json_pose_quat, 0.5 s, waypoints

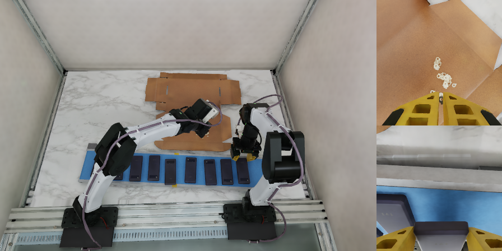R 203 -292 70, -34 6 -94, -3 -100 -5, 45. L 355 -147 86, 41 -44 -80, -74 -68 0, 3. Camera -157 -26 977, 50 -5 -87, -3 -100 4
{"right": {"position": [0.203, -0.292, 0.070], "rotation": [0.029, -0.984, 0.008, 0.175], "gripper": 0.045}, "left": {"position": [0.355, -0.147, 0.086], "rotation": [0.127, 0.869, -0.382, 0.289], "gripper": 0.003}}

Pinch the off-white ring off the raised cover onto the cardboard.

{"right": {"position": [0.208, -0.304, 0.063], "rotation": [0.001, -0.987, 0.001, 0.163], "gripper": 0.000}, "left": {"position": [0.359, -0.152, 0.030], "rotation": [0.120, 0.873, -0.376, 0.285], "gripper": 0.000}}
